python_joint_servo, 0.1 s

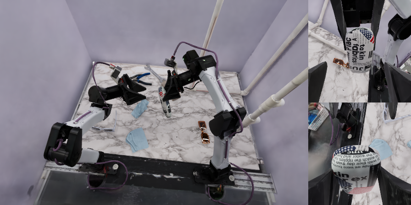R joints 25 117 131 -91 -71 -45, 278 -8 320, -33 89 -31, 85 15 -50, 61. L joints -10 77 40 69 62 -59, 278 89 331, 24 -94 23, -87 -10 48, 88. Camera -158 10 923, 54 3 -84, 9 -100 2
right.servo_j([0.431, 2.050, 2.284, -1.581, -1.241, -0.787])
right.gripper.move(0.061)
left.servo_j([-0.175, 1.345, 0.700, 1.204, 1.080, -1.027])
left.gripper.move(0.088)

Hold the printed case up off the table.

right.servo_j([0.429, 2.052, 2.285, -1.580, -1.255, -0.778])
right.gripper.move(0.020)
left.gripper.move(0.089)
